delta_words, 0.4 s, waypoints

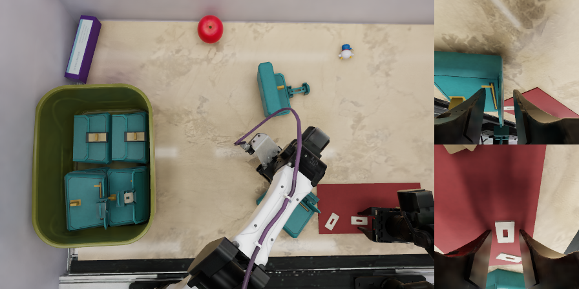R 452 854 -118, 0 100 -2, -7 -2 -100, 37. L 219 809 -8, 4 100 -7, 68 3 73, 31. Camera 870, 4 99 12, 100 -4 0

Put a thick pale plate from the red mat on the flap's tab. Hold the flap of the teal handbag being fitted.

R left 2 ccw 1 close 1 L right 0 tipaway 0 close 1
